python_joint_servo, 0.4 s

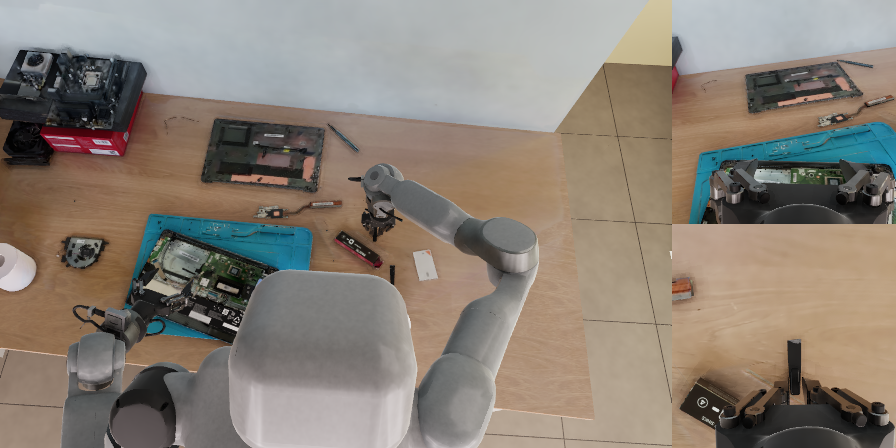R joints 12 61 -74 68 149 -40 55, 527 -142 15, -1 0 -100, 1 -100 0, 15. L joints 116 -69 -72 -136 -23 33 31, 304 343 224, 80 -18 -57, -24 -97 -3, 89. Camera -32 -49 1344, 40 2 -92, 6 -100 1
right.servo_j([0.205, 1.068, -1.292, 1.187, 2.605, -0.697, 0.965])
right.gripper.move(0.015)
left.servo_j([2.017, -1.208, -1.262, -2.374, -0.398, 0.582, 0.534])
left.gripper.move(0.089)

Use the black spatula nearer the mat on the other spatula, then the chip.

right.servo_j([0.300, 1.027, -1.298, 1.285, 2.710, -0.688, 1.056])
right.gripper.move(0.026)
